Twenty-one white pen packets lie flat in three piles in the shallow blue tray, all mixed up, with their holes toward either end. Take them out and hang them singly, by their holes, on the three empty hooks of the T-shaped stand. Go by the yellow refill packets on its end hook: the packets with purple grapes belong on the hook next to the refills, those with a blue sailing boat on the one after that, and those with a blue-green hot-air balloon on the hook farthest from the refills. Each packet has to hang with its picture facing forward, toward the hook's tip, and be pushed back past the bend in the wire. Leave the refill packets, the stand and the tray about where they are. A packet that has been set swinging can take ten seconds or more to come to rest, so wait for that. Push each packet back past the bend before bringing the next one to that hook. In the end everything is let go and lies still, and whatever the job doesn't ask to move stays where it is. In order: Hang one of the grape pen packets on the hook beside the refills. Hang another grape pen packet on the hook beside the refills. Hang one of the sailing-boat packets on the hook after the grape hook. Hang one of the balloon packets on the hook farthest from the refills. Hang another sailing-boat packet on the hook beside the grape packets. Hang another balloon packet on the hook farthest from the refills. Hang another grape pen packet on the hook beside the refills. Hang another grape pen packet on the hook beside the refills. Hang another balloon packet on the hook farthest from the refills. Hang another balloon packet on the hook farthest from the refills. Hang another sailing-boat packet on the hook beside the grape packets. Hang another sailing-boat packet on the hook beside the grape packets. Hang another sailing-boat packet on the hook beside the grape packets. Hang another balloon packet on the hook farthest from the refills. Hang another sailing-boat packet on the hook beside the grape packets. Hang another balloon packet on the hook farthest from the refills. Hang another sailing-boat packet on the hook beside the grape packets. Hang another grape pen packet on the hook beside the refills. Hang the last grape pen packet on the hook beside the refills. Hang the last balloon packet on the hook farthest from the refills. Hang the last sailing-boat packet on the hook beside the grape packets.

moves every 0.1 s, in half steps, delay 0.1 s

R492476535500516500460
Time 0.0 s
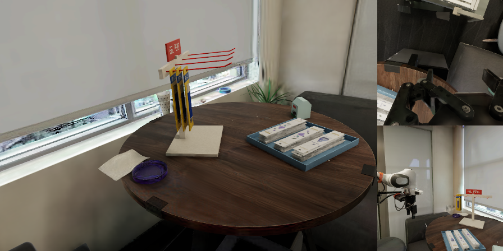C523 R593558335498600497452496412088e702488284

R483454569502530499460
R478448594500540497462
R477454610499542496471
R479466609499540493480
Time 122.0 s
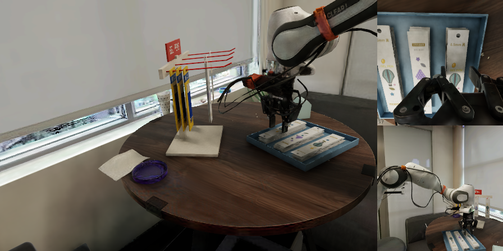C523 R565586435500600500449500586047e634486342

R502502496
R502500496
R500498497
R500496497
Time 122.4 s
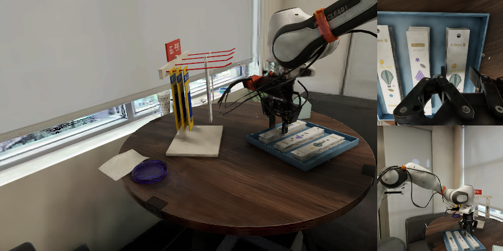C523 R565587435500600500449500586047e634486342

R500496497
R500496497
R500496497
R500496497
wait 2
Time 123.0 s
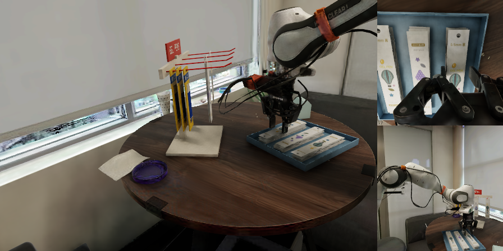C523 R565586435500600500449500586047e635486342

hold
hold
hold
R499502498497500500460
R499502498497500500460
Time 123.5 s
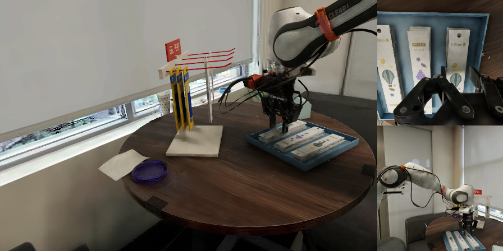C523 R565586435500600500449500586046e635486342

R499502498497500500460
R499502498497500500465
R499502498497500500468
R499502498497500500468
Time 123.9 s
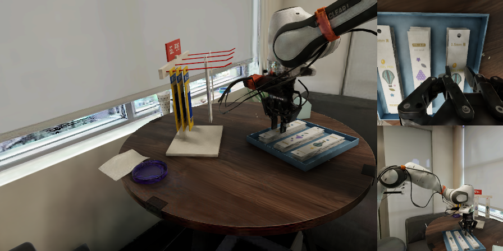C523 R565586435500600500449500586032e635486342

R500470500497500500468
R500440500
R498416507496508514490
R496402514495516529490
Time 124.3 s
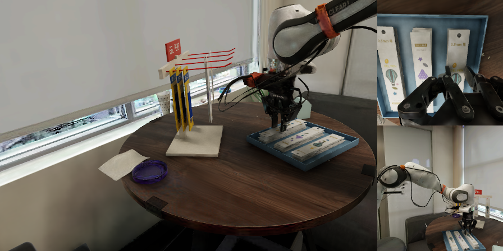C523 R565583434499600499449501586032e636485341

R497404525494522541490
R502408534492522545490
R501418543492522547490
R494424548494524548490
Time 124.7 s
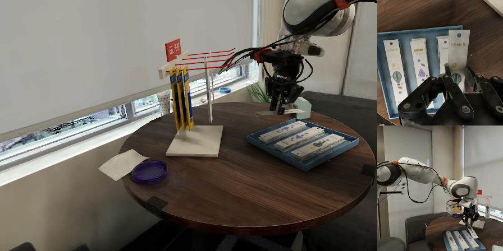C523 R563569437479598495460496592032e641483340

R489430554496524549490
R486434560497526548490
R484436564497526548490
R484438566497526548490
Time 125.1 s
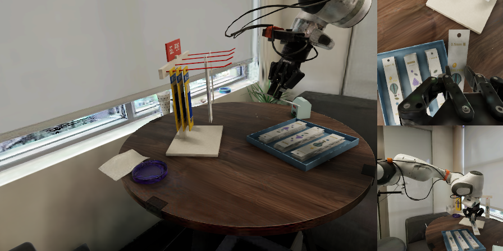C523 R561558443454588494474492596032e646481340

R481438569497526548490
R479438570499526547490
R473442572498528545490
R469446573498528545490
